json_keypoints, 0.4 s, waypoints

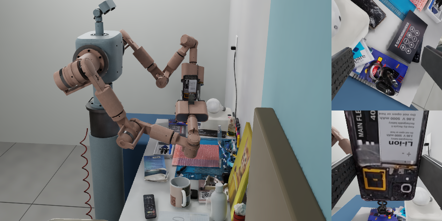R 451 -31 295, -10 94 34, 99 11 -2, 71. L 453 298 181, 1 -52 -85, -80 -52 31, 82. Camera 515 -1840 866, -10 93 -34, 99 10 0
{"right": {"points": [462.6, -143.1, 254.4, 405.2, -35.9, 295.6, 496.1, -25.7, 294.2]}, "left": {"points": [451.1, 360.6, 283.6, 412.0, 271.3, 197.1, 493.3, 324.2, 165.8]}}

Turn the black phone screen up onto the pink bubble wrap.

{"right": {"points": [462.3, -148.7, 249.1, 410.6, -41.6, 295.0, 496.3, -34.2, 293.7]}, "left": {"points": [450.9, 360.7, 283.5, 411.8, 271.3, 197.0, 493.2, 324.2, 165.7]}}
